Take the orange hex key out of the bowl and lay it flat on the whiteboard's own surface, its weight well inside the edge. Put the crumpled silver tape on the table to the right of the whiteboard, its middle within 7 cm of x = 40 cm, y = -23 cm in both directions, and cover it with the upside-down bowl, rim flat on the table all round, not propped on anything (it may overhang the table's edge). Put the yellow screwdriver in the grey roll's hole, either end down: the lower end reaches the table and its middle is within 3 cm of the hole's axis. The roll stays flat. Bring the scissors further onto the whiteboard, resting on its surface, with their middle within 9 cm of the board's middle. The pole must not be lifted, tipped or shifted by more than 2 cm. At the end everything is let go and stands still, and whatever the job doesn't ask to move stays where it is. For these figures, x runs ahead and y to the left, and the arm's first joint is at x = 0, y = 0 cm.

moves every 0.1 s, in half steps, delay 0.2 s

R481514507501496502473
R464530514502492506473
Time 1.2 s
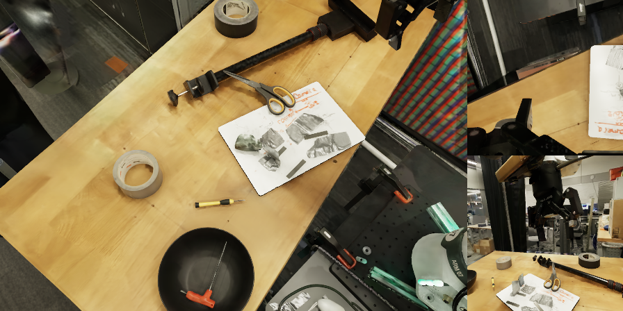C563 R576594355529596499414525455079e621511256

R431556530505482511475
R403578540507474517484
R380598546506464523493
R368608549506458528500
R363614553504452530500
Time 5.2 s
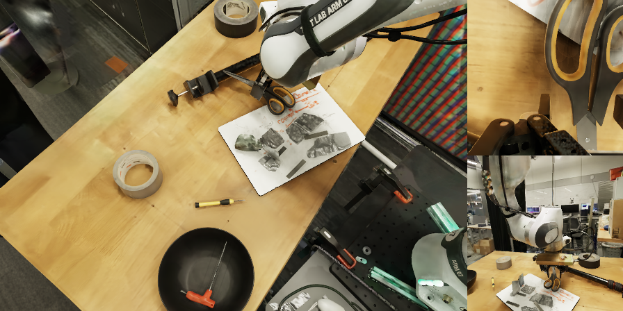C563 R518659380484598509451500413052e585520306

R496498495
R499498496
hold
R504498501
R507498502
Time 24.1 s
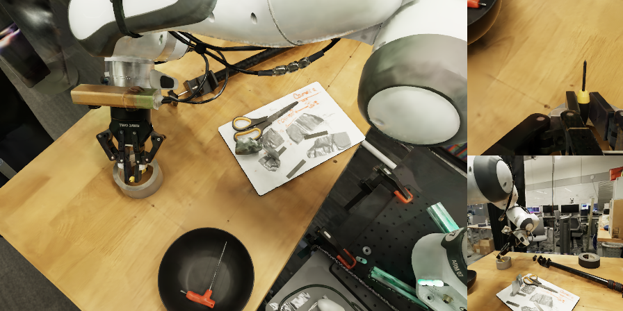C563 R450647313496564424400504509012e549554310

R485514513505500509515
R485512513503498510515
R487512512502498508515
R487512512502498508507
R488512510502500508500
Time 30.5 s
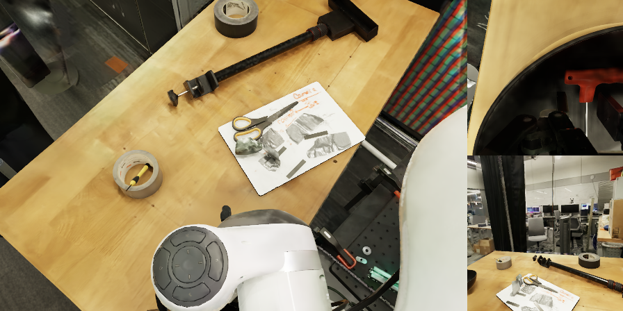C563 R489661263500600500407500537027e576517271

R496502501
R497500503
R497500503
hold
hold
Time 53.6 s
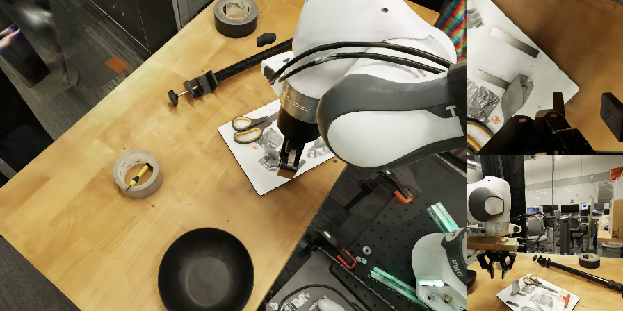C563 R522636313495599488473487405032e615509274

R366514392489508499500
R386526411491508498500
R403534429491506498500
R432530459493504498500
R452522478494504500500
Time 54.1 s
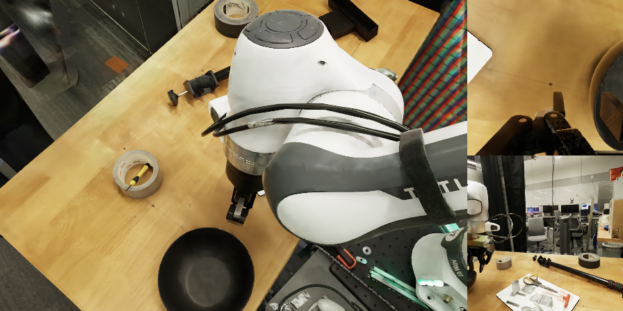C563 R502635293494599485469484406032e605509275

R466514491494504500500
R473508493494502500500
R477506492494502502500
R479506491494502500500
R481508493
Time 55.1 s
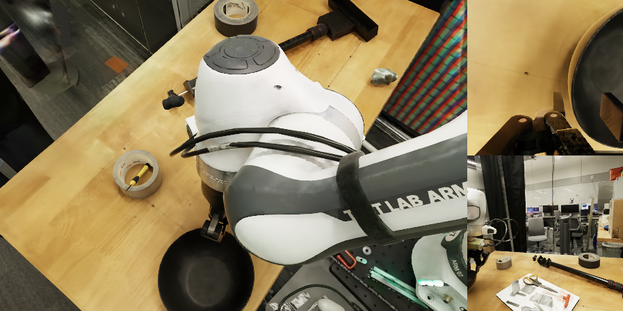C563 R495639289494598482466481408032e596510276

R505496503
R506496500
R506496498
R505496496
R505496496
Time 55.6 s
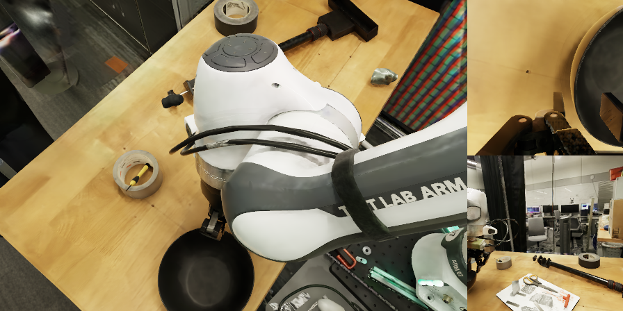C563 R495639289494598482466481408032e595510276

R506496498
R506496498
R506496498
R506498498
R504500501
R504500501
R504502501
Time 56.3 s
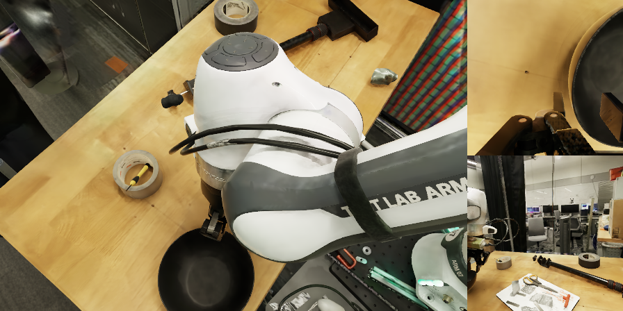C563 R495639289494598482467481408032e596510276

hold
R501524496
R500544492
R495562489
R487578489
R483576492
R480568495
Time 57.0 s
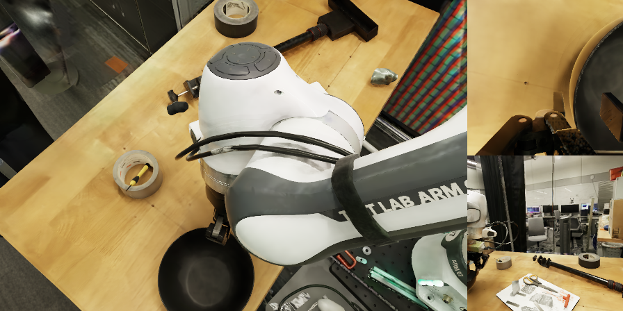C563 R497642288495598480467480408032e594510276

R481548497
R481530499504500505500
R479518500504500505500
R482512501504500505500
R482512501504500505500
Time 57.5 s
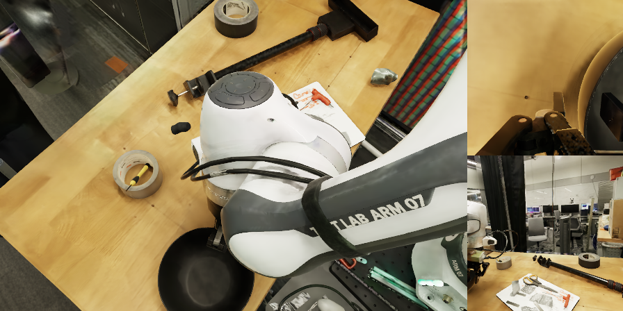C563 R497651286496598480466480408032e588512278

R482512501
R485512500
R491510498
R493506498
R496502499
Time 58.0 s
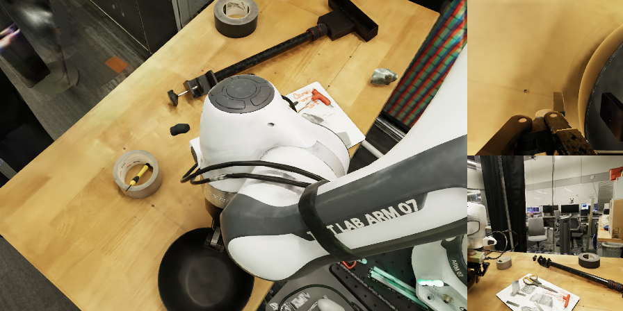C563 R495652287494598482467481408032e587512278

hold
R498496501
R498496501
R498496501
R499496502
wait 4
R502500499499500498468
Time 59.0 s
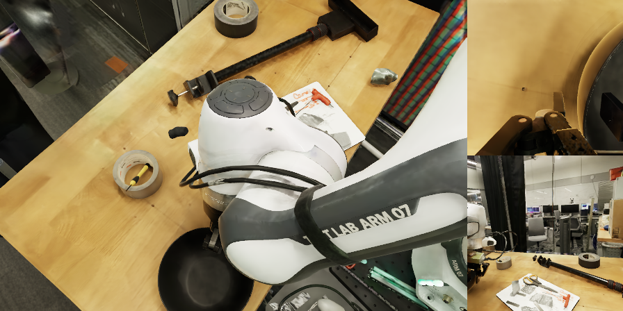C563 R494652286493598482467481408032e587513278

R502500499499500498468
R502500499499500498470
R502500499499500498479
R501500498499500498488
hold
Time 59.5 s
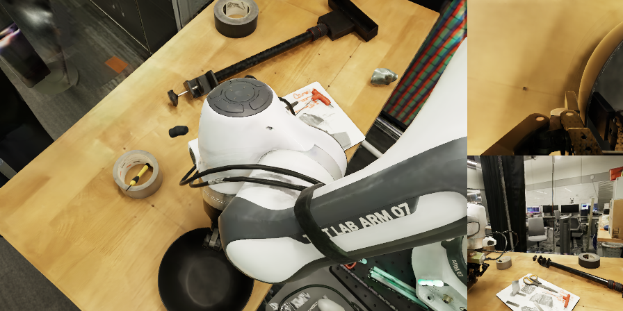C563 R494652287493598482467481408009e587513278

hold
R504502499
R504502499
R504502499
R504502499
R504502499
R504478499
R504454499
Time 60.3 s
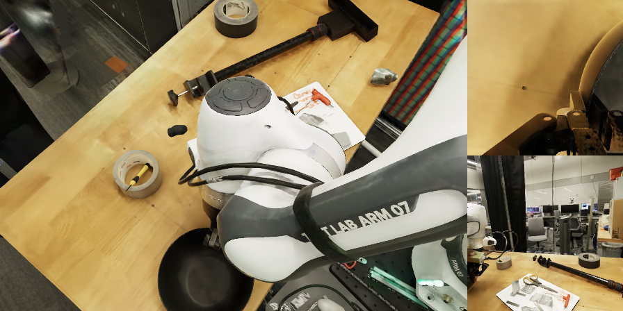C563 R494652287494598482467481408004e587513278

R505410503
R505368509504502501497
R512330521515504500497
R524312533524504497497
R549318557538506494497
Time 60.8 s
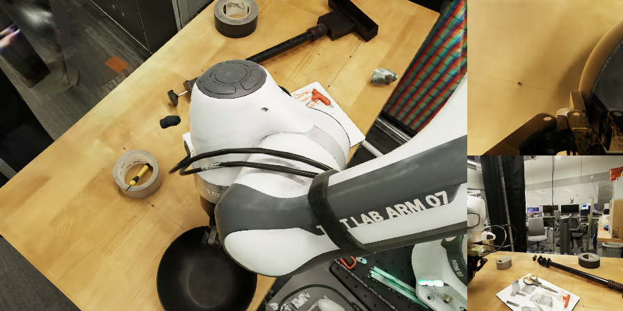C563 R495643286497598481468481407004e593511276

R569332574545506490497
R590368599551508488497
R603398615554508487497
R614436626558506486497
R622464630562506483497
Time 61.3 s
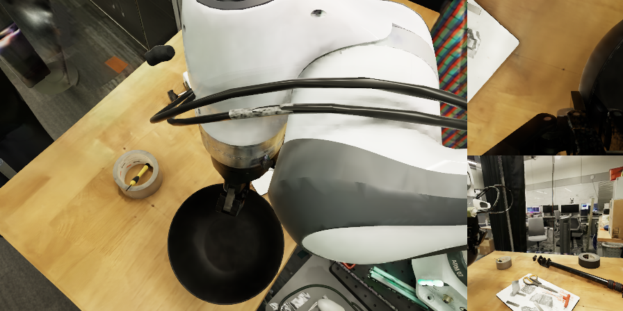C563 R505613298504600504467505406004e613509270

R630484630564506482497
R632492629565504482497
R634492629567504481497
R634492629567502481497
R633490627569502481497
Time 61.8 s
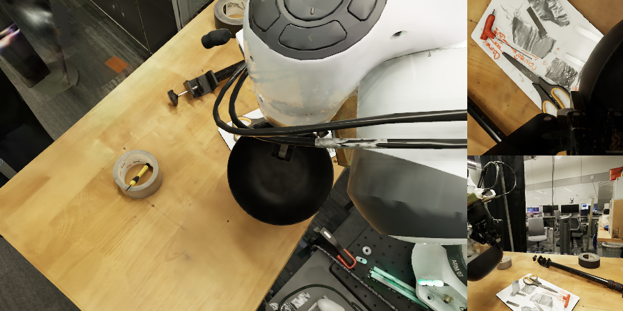C563 R526608323519590540469544416004e624510264

R631488625569502479497
R628490624569500479497
R624492625567498479497
R622494624565496480497
R619498620563496480497
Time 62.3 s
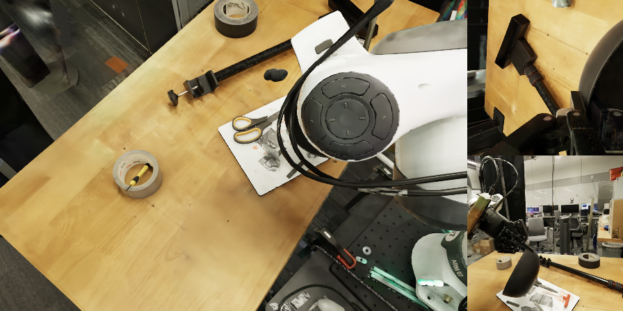C563 R551606349534560572478580444004e626512256

R616504619559496479497
R612510618554496479497
R612516618550498478497
R609520621548498478497
R604536620544498479497
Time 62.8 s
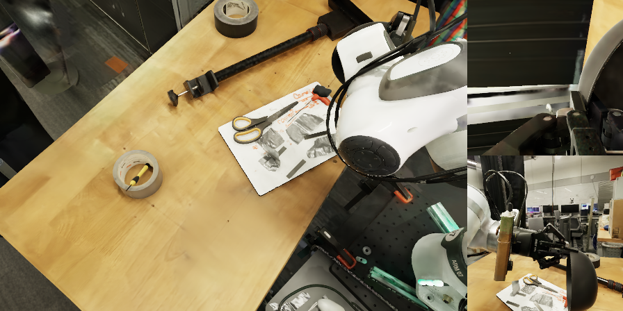C563 R576602374541519589492598483004e618511257

R603552623540498480497
R588586608531500485497
R571614598524500489497
R540626570512500497497
R517628547
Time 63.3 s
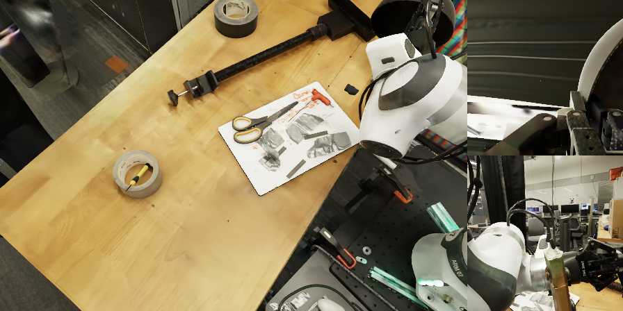C563 R598603395541483589508599515004e603510283

R504596528
R496560516
R498530509
R502514506
R502510501
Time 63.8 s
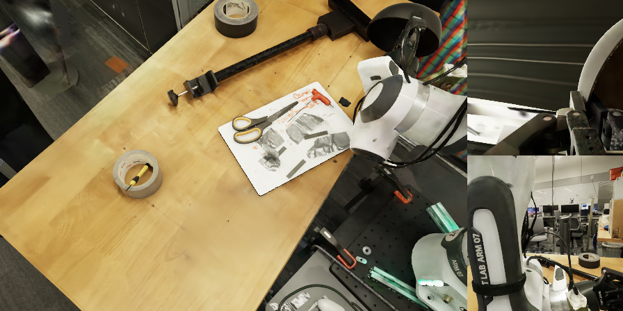C563 R602619402541478589510598519004e595519310

R504510501
R504512499
R504512499
R501512498
R499510498
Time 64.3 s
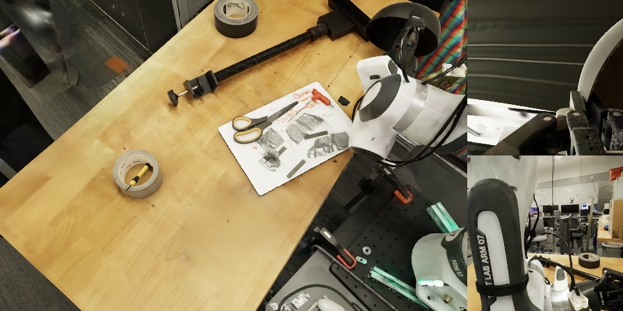C563 R602620402541478588509598520004e595520311

R498506499
R498504499
hold
hold
hold
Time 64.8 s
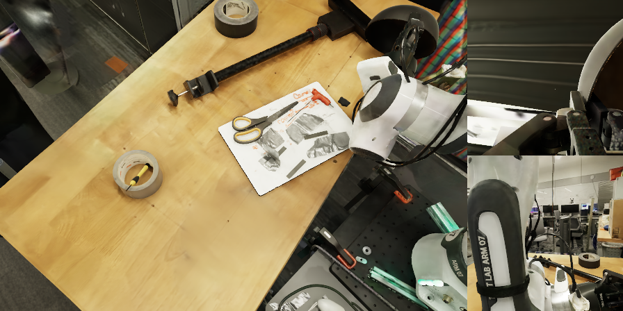C563 R602621402541480589508598518004e595520312

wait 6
R499506496
R498514492
R494522487
R493526483
R489526476500500500497
R488524470498502501497
R485528463
R481534455494502502497
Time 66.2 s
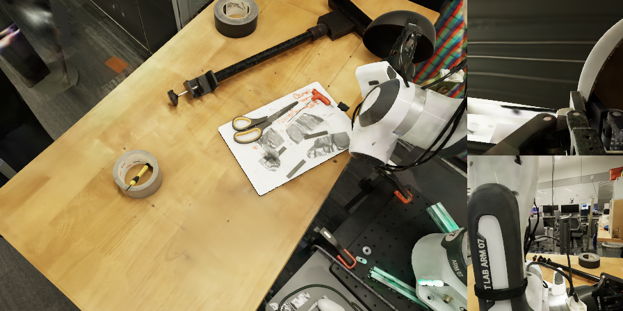C563 R601623401540481590508598517004e595520312

R479540448493500504497
R478548444489500505497
R477554440487500506496
R478558438485500506496
R478564436481500507508
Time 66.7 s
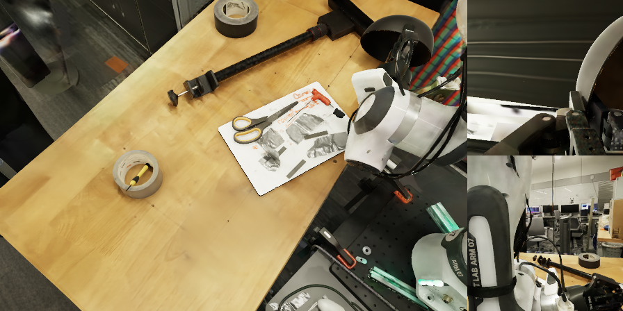C563 R598624396541482589507598516005e593520312

R480568435479500508508
R481576439472502510519
R485570446472502512513
R491560461471504514526
R494550472469504515519
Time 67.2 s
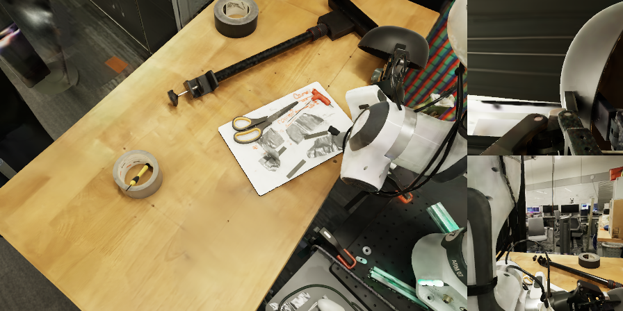C563 R594633387540493591503600506018e591520310

R499544482465504516528
R505538488465504516519
R509536493464504512527
R509542495462502513523
R507534496465500510521
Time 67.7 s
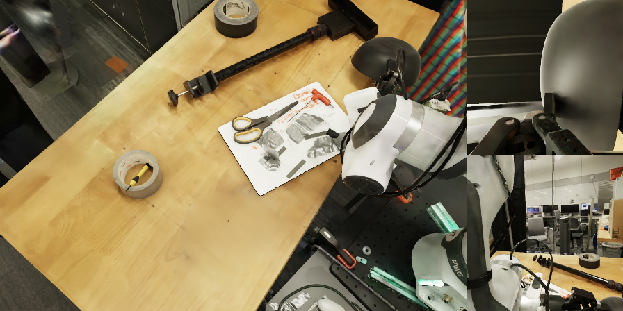C563 R592644383540517590491599485050e594517305

R503528497467500509513
R499518488469500509509
R491510482469498509500
R487504477471498508500
R487502468471500508500
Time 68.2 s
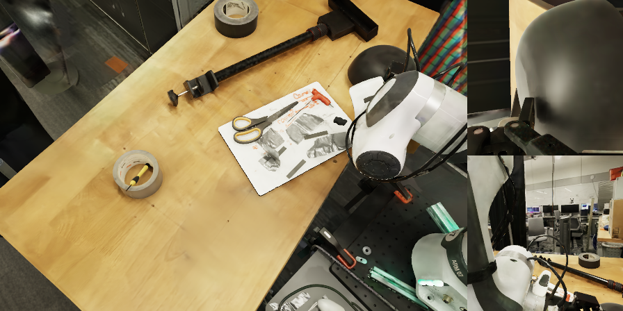C563 R592652381538540583482592465078e599514299

R492490465473502508500
R494480462475502507500
R496452470479502506500
R499430475483502505500
R503406482485500504500
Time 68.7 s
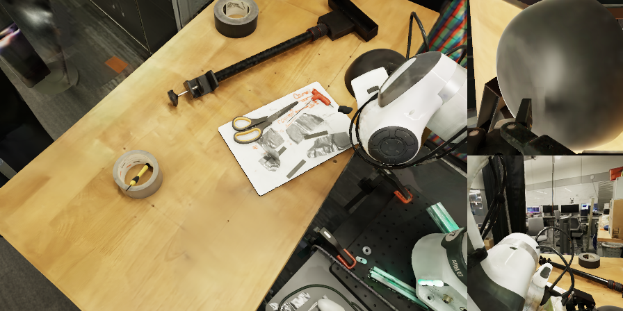C563 R588653376534557575475582449080e603511288

R505390488485500504500
R507390490487500504500
R507396490491498505500
R507430490494498502500
R507462488
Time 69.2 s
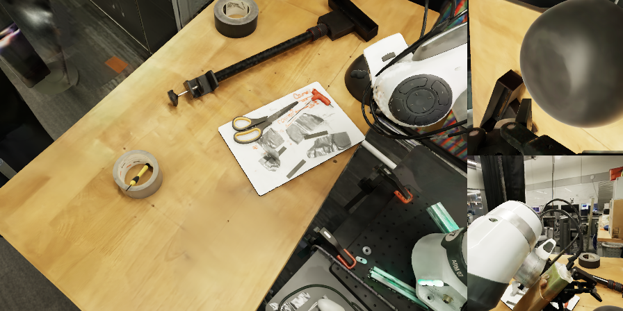C563 R587638374532565568472576441080e608509267

R504488486
R503502489
R500506492494500502500
R498506494494500502500
R497502497
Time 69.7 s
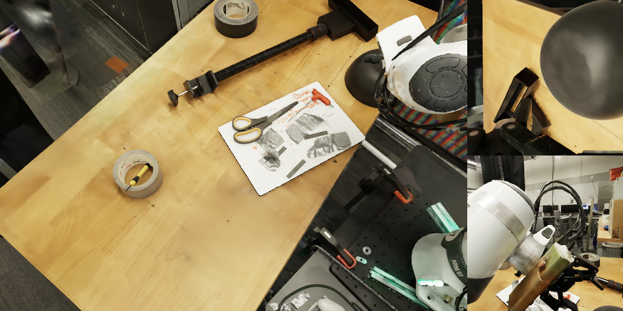C563 R589630373531565569472576441080e611511255

hold
hold
hold
hold
hold
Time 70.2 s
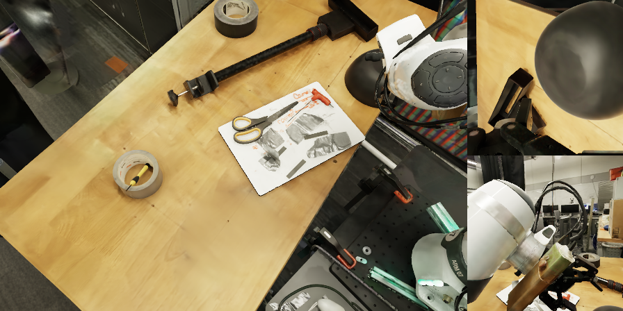C563 R588631372531567567472574439080e612510255

hold
hold
hold
hold
hold
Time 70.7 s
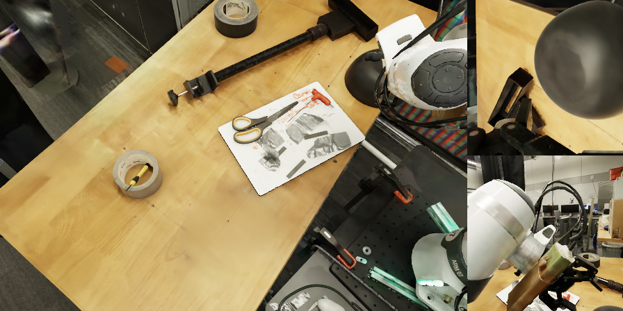C563 R588631372531567567472574439080e612510255

hold
hold
hold
hold
hold
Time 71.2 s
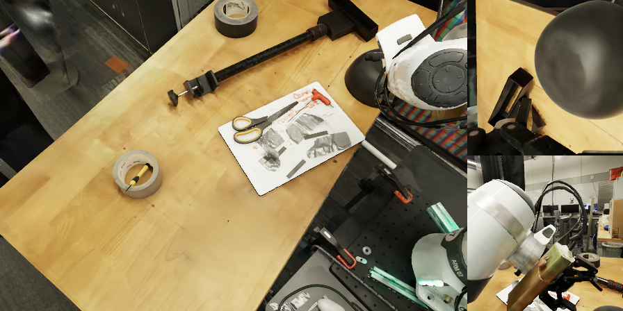C563 R588631372531567567472574439080e612510255

hold
hold
hold
hold
hold
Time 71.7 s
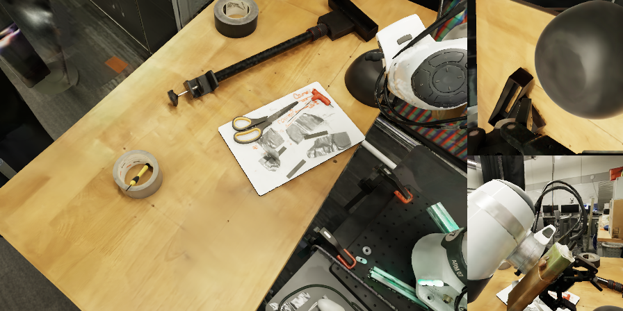C563 R588631372531567567472574439080e612510255

done
